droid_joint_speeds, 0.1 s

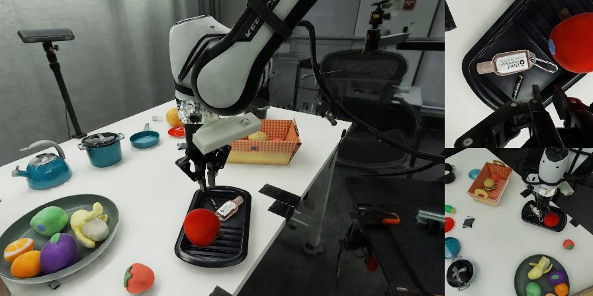R joints 8 23 -15 -121 7 142 34, 569 -72 108, -2 -1 -100, 71 70 -2, 20. Camera 461 407 472, 13 -87 -48, -99 -13 -3

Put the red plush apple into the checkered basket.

[0.03, -0.06, 0.24, -0.04, 0.01, 0.09, -0.50, 0.31]
